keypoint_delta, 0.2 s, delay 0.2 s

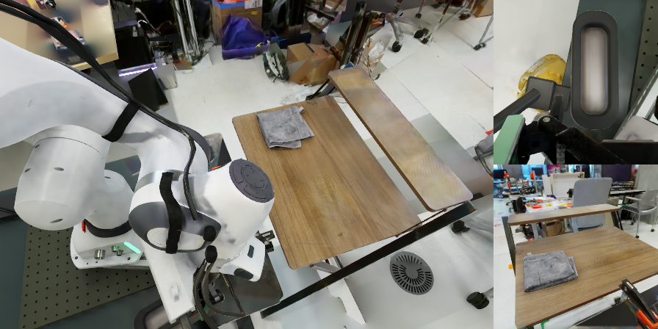R -122 615 122, -38 90 -20, -50 -2 86, 88. Camera 833, 0 82 57, 100 0 0

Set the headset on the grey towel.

R494506500505499499503502498
